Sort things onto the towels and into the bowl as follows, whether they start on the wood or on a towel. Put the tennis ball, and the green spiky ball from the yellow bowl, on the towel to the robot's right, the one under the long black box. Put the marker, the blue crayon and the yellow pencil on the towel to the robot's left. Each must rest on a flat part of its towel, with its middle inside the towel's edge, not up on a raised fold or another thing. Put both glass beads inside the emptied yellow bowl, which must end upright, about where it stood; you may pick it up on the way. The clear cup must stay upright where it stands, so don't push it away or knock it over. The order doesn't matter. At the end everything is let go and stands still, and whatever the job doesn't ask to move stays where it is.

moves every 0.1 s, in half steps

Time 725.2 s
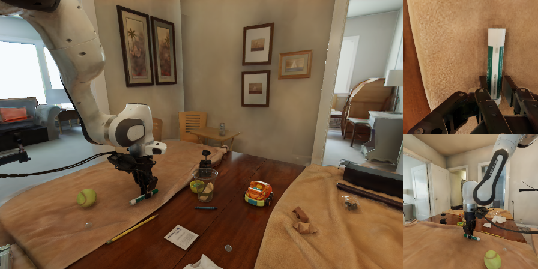C516 R445612418499600499425500567028e411461346

R500456498498500500505
R508430473493502506500
R517408447486504511500
R523416423485504514500
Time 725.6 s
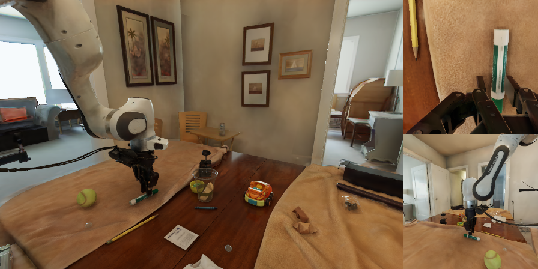C516 R447605414498600496426501567031e410458342

R527434410485506516500
R517456412487506515500
R511474411487506515500
R504480419489504515500
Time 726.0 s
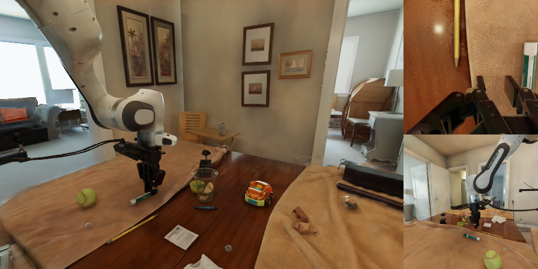C516 R453600402493599489426502568031e411455335

R500482428493504514500
R498480439494504512500
R491480453496504511500
R489478459496504509500
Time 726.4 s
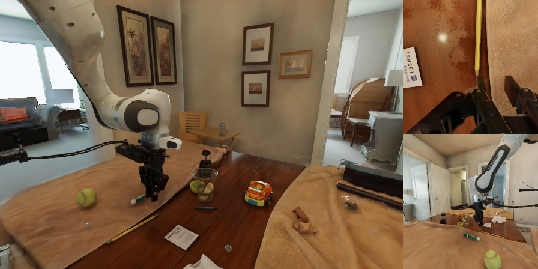C516 R456600394490599486427502568031e411454333

R488480466498504509500
R489480468498504509500
R489480470498504509500
R489482470498504509500
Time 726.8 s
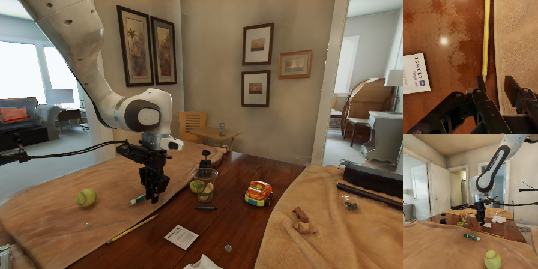C516 R457599391489598485427502568031e411453331

R487482472499504506500
R487482472499504506500
R485482479499504506500
R484482483499504506500
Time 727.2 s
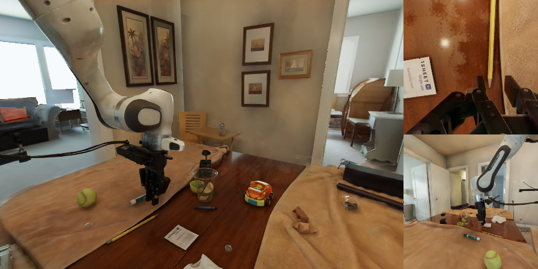C516 R458599389488598484427502568031e411453331

R483482488499504506500
R483484489499504506500
R483484489499504506500
R483484489499504506500
R486484493
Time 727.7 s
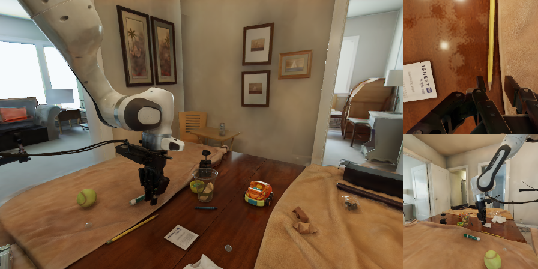C516 R457598388487598484428501569031e411452330

R488488494
R493494497
R494500501
R497502503
